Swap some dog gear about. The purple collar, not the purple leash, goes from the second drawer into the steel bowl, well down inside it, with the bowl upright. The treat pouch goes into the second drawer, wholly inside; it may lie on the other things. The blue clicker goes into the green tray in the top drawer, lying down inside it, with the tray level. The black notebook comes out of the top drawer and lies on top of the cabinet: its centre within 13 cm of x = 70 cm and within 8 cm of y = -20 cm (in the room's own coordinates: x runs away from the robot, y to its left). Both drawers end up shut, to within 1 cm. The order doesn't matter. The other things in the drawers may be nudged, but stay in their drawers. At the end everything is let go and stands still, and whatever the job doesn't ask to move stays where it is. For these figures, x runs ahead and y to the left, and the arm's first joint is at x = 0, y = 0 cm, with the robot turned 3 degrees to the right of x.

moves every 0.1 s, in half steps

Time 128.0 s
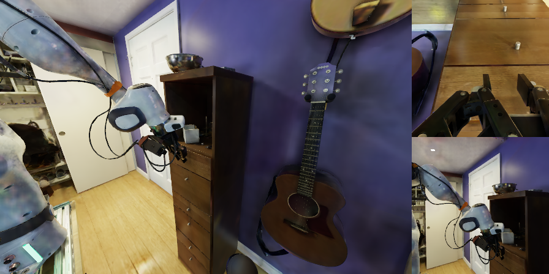C517 R469570386527591532424500565036e366451319

R506498502
R506498502
R504498501
hold
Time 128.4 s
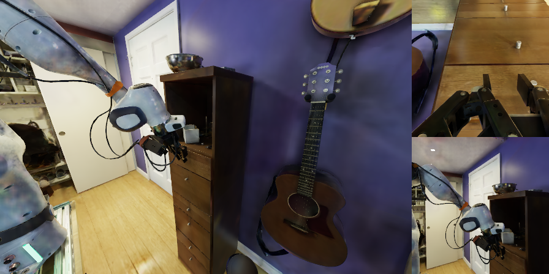C517 R470570386527591532424500565036e367451320

hold
hold
hold
hold
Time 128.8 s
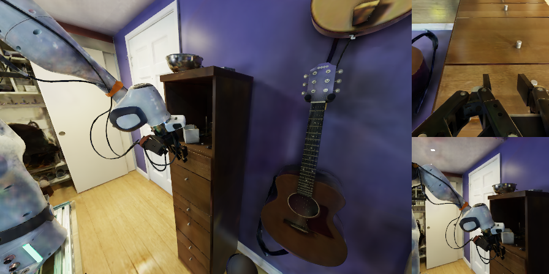C517 R470570386527591532424500565036e367451320

hold
hold
hold
hold
